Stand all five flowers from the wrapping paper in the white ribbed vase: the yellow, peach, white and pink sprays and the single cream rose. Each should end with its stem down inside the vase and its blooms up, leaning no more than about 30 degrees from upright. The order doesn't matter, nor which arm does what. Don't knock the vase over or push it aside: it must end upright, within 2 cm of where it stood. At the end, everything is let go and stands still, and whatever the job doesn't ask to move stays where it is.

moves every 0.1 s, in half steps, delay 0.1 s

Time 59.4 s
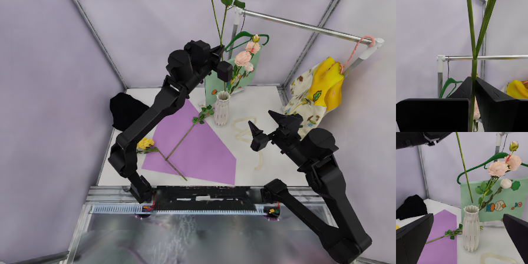C560 R550617330451511587587501549086 L520582377565480573574500433002

L497510497501498502498
L494522496500498504498
L497518497
L500520500
L500524500
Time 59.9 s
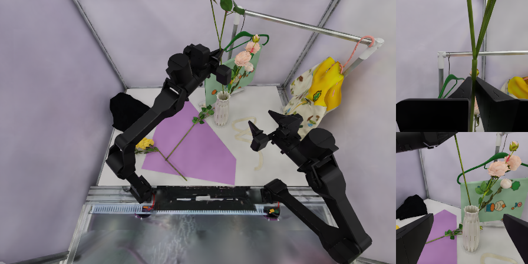C560 R550617330451511587587501549086 L519585377565481573575501434002

L500530500
L500532500
L500530500
L500530500
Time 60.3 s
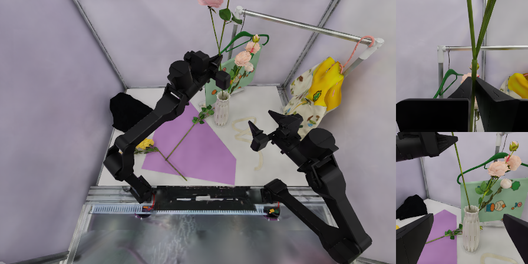C560 R550617330451511587587501549086 L519590377565481573575501434002

L500530500
L500520500
L502520504
L504524505
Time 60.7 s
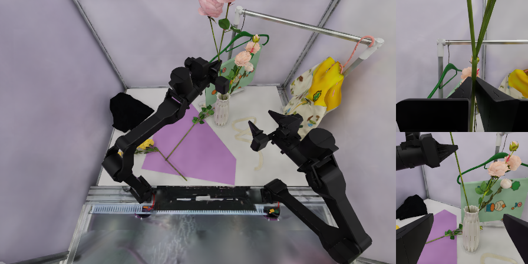C560 R550617330451511587587501549086 L519595377565481573575501434002

L505530506
L506530508
L506530508
L506532508499500503498
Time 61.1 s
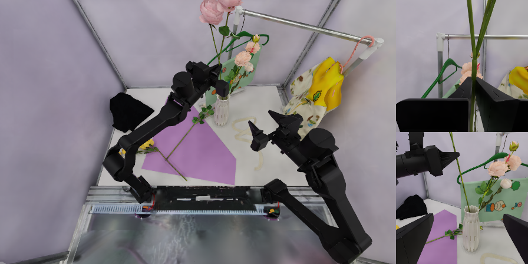C560 R550617330451511587587501549086 L520600378565481573575501434002

L506532508
L504520505
L504518505498500501498
L508522507
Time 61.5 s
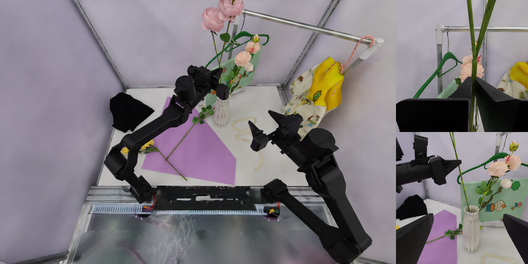C560 R550617330451511587587501549086 L520605379565482574575502434002

L509528509497500503498
L510530511
L508530512496500502498
L508532512496500502498
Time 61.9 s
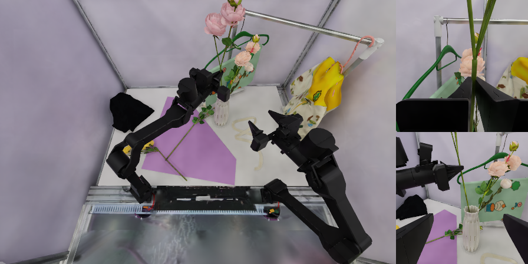C560 R550617330451511587587501549086 L522610381566484574575502434002

L509530509497500503498
L505518506
L507520506497500503498
L508524507
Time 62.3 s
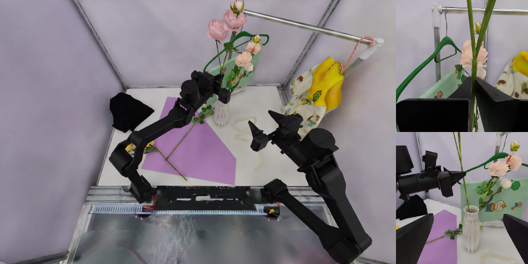C560 R550617330451511587587501549086 L523615382566487574575502434002

L509528509495500504498
L510530508495500504498
L510530508495500504498
L510530508498500505498
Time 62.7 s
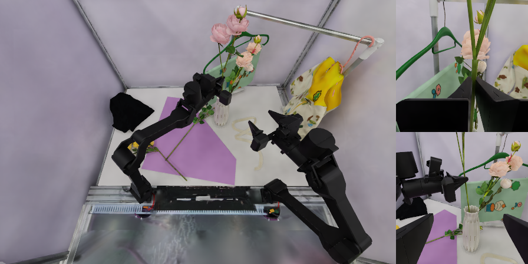C560 R550617330451511587587501549086 L525620384566490574575502434002

L509528509498500505498
L506522508
L508520507497500503498
L514522507496502506498
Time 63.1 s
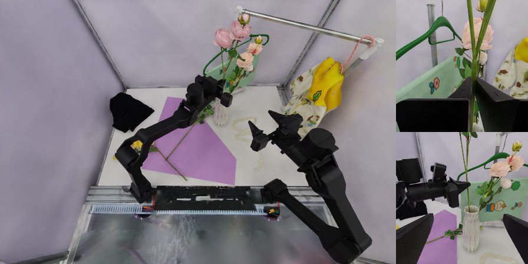C560 R550617330451511587587501549086 L527625385566493574575503434002

L515524508495502509498
L515526508495502509498
L515528508497502508498
L515526508497500508498
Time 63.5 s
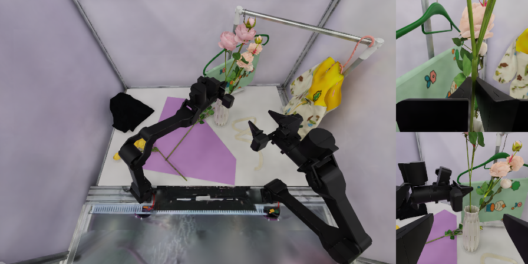C560 R550617330451511587587501549086 L529630387567499574574505433002

L515526508497500508498
L509518505496500506498
L506516504498500505498
L509516505496502506498
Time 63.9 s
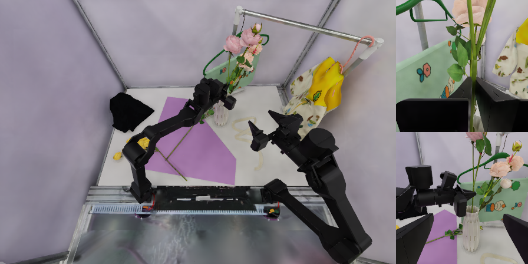C560 R550617330451511587587501549086 L532635388568504574573507432002

L511518506497502508498
L509516505497500508498
L508516503498500505498
L508516503498502505498
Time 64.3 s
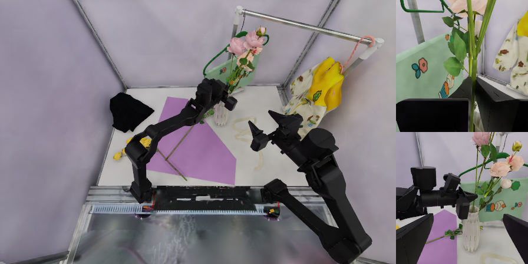C560 R550617330451511587587501549086 L533638388568508573572509432002

L506516504
L504512505498500505498
L506514504
L505510502498502505498
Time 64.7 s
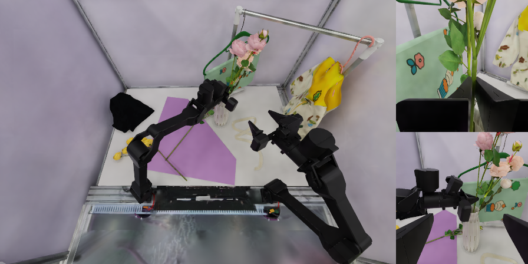C560 R550617330451511587587501549086 L534641389568511573572511431002

L503508503
L503508503
L505510502499500503498
L505510502497500503498
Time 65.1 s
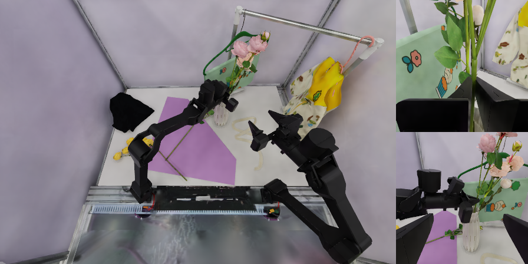C560 R550617330451511587587501549086 L535642389568513572571512431002

L505508502
L503506503499500503498
L502510504500500504498
L503510501500500504498
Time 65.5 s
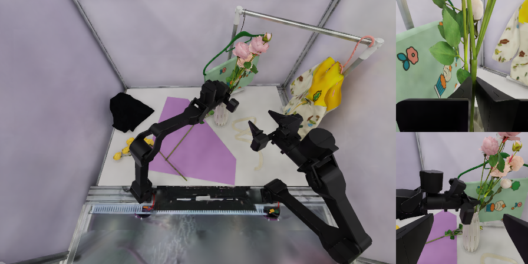C560 R550617330451511587587501549086 L536644390568515572571512431002

L503510501497500503498
L503508503
hold
hold
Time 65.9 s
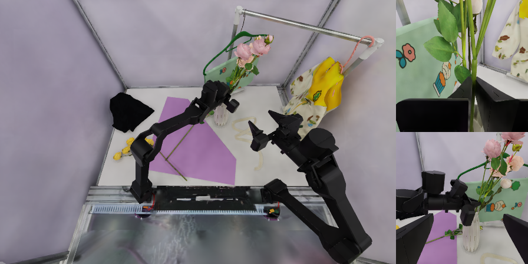C560 R550617330451511587587501549086 L537645390568517572571513430002

hold
hold
L498502501501500502536
L498502501501500502536
L500502500500502500528
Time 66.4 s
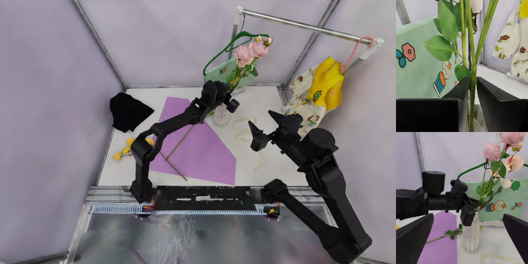C560 R550617330451511587587501549086 L537646390568517572571513430020

L500502500500500500506
hold
hold
hold
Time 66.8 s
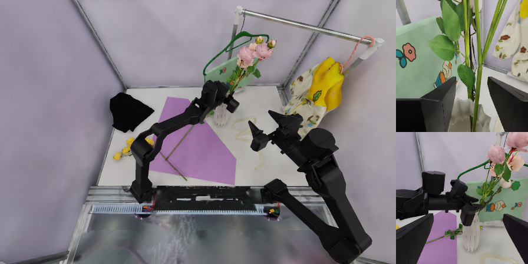C560 R550617330451511587587501549086 L537646390567517572571513430037

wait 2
L495500494
L490498487
L485500483
L480500481
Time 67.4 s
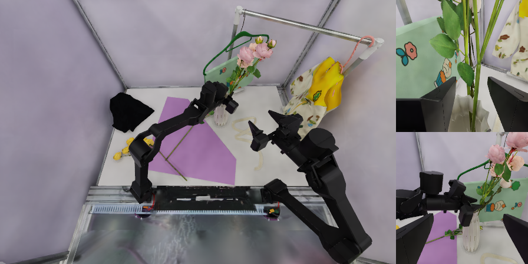C560 R550617330451511587587501549086 L535645388567517572571513430037

L480494481498500501500
L481490482
L483486482498500501500
L483488482497502503500
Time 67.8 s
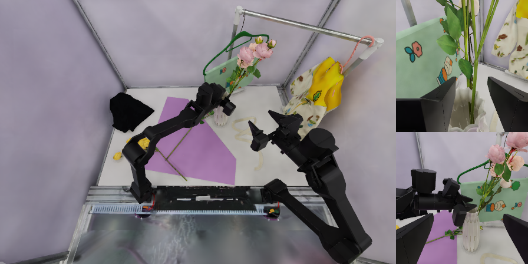C560 R550617330451511587587501549086 L531644385567518572571513430037

L468472464493502508500
L451460448488500512500
L447454443482498517500
L451460448477500522500
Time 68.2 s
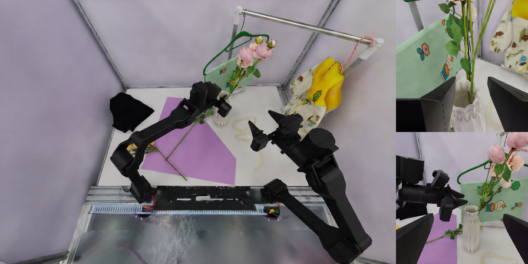C560 R550617330451511587587501549086 L524637377566527570569513429037

L464470461482500517500
L477482475486500513500
L491494491494500505500
L498500496
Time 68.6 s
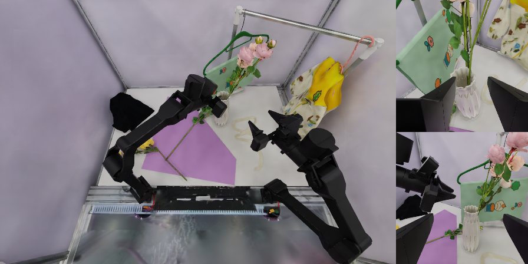C560 R550617330451511587587501549086 L517632370562542566568513428037

hold
hold
hold
L498508505497500503500
L496532515491496509500
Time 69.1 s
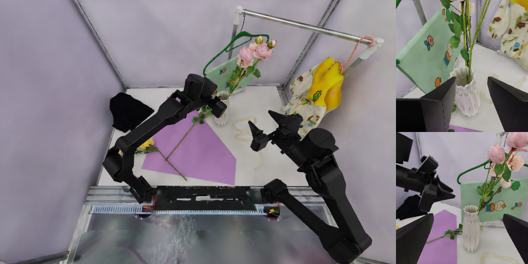C560 R550617330451511587587501549086 L517632370562542566568513428037

L491564528482494517500
L483596539470490525500
L471618542462488531500
L459634541457486535500
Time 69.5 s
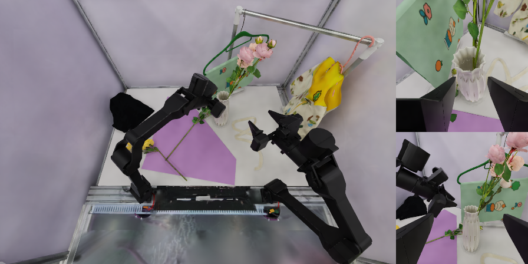C560 R550617330451511587587501549086 L514646376552560561570511429037

L448644535453486537500
L437646525449484537500
L429640513446484536500
L424628502448484535500
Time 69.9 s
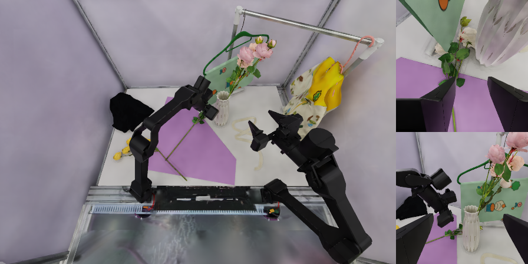C560 R550617330451511587587501549086 L503674381527588540575507434037

L425614491451486532500
L431594484455486527500
L443572482462488522500
L456552485472492515500
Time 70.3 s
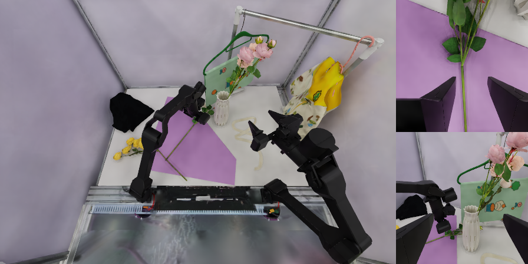C560 R550617330451511587587501549086 L488696379504599509580502440037

L473530490485494509500
L490510498493498503500
hold
hold
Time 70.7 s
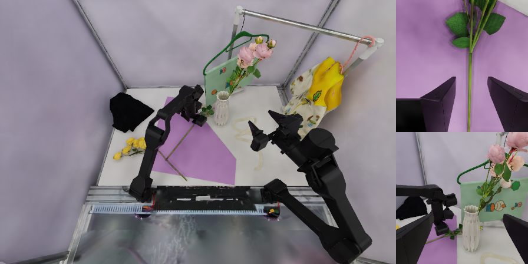C560 R550617330451511587587501549086 L484701377498600499582501443037

hold
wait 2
L499504498500500500484
L500506500502500499484
L500508500500500500495
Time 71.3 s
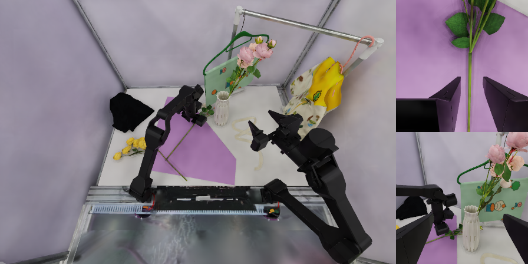C560 R550617330451511587587501549086 L484701377498600499582501443021

L500510500500500500505
L497510499
L497512499
L498510501
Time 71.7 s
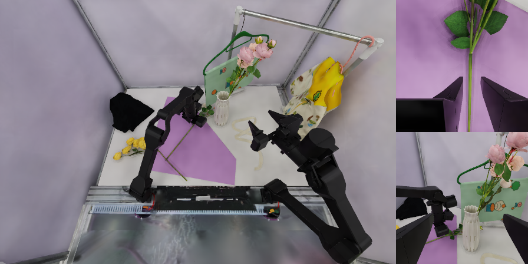C560 R550617330451511587587501549086 L483703377498600499582501443021

L500508500
L499510498
L499510498
L500510500
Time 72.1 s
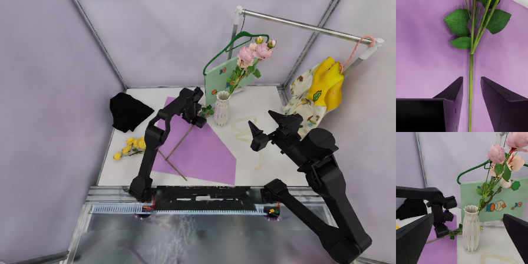C560 R550617330451511587587501549086 L483705377498600499582501443021

L500508500
L500510500
L497510499
L498508501
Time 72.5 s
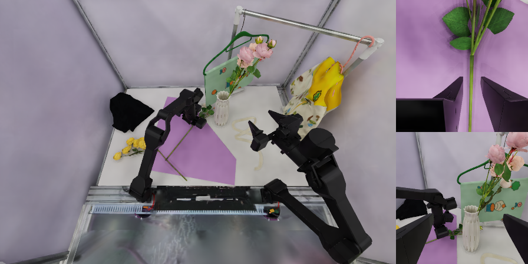C560 R550617330451511587587501549086 L483706377499600499582501443021

L500510500
L500510500
L500512500
L500512500
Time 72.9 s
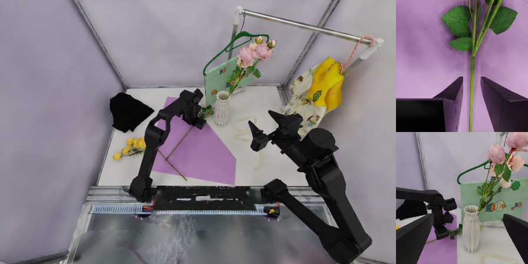C560 R550617330451511587587501549086 L483708377499600499582501443021

L500512500
L498510501
L497510499
L500510500
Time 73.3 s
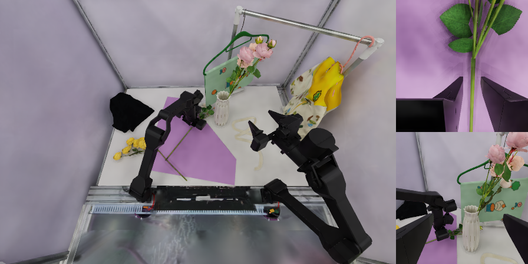C560 R550617330451511587587501549086 L483710377499600499582501443021

L500510500
L500506500
L499508498
L500508500
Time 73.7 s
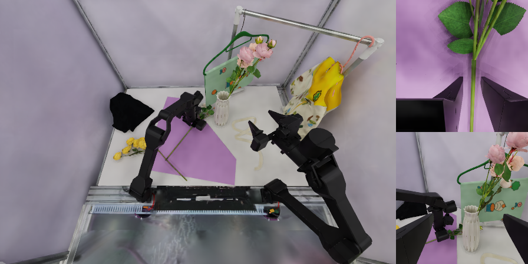C560 R550617330451511587587501549086 L483711377499600499582501443021

L498510501
L500508500
L497510499
L498508501
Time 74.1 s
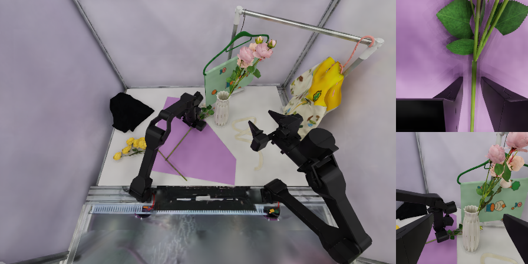C560 R550617330451511587587501549086 L483713377499600499582501443021

L499510498
L500500500
L500500500
hold
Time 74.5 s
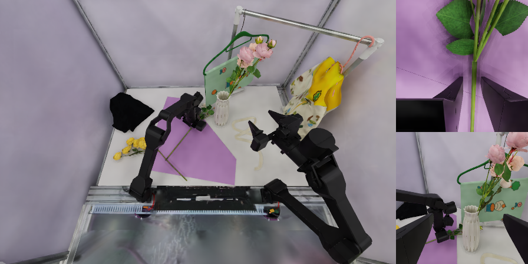C560 R550617330451511587587501549086 L483713377499600499582501443021

hold
L499498498
L500494500
L500496500500500500479
L500498500500500500479
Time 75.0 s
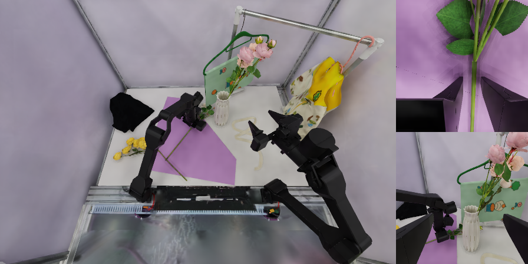C560 R550617330451511587587501549086 L483713377499600499582501443014

L500500500500500500493
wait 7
L504500498500498500497
L508500498500494500497
L510500498500494500497
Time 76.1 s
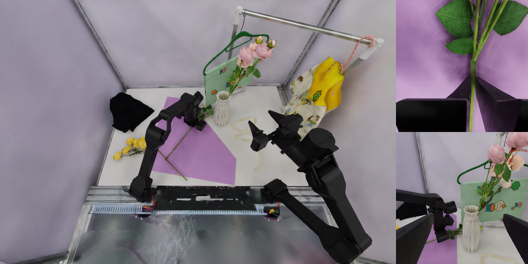C560 R550617330451511587587501549086 L484713377499600499583501444003

L508500498500494500497
L508500498500494500497
L508500498
L508498498500494500497
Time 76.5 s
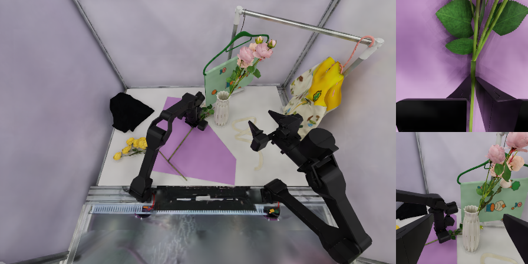C560 R550617330451511587587501549086 L485712377499600499585501447003

L508498498500494500497
L505500497
L506500499500496500497
L508502498500494500497
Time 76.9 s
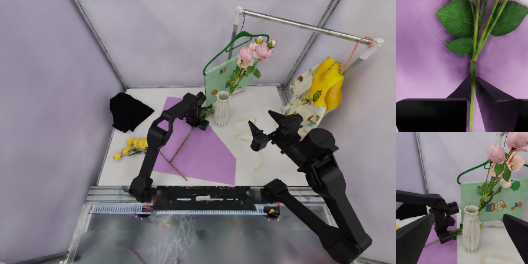C560 R550617330451511587587501549086 L487712376499600499586501450003

L510500498500494500497
L508498498500494500497
L504498500
hold
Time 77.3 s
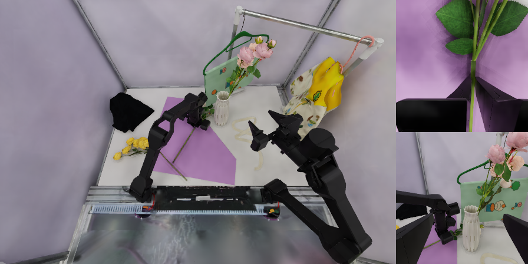C560 R550617330451511587587501549086 L488712376498600499588501453003

hold
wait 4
L499494503496500502497
L499488503491500504497
L488486499491502504497
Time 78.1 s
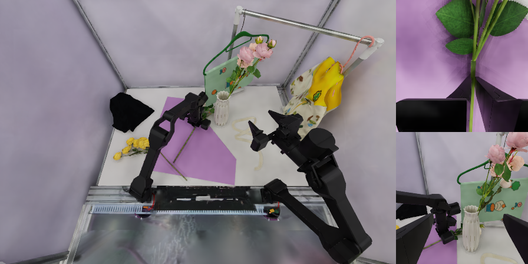C560 R550617330451511587587501549086 L489712377498600498589501453003

L476488496493502503497
L476494496496502502497
L474496497498502501497
L473498495500504500497
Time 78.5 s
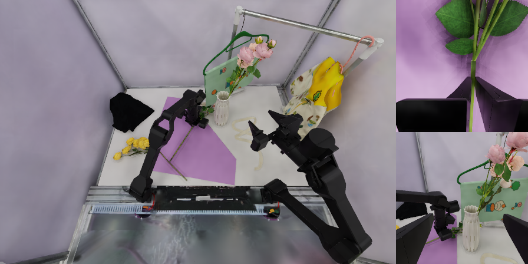C560 R550617330451511587587501549086 L485709376496600493588501453003

L471498496
L471500494500504500497
L471500494
L479500497
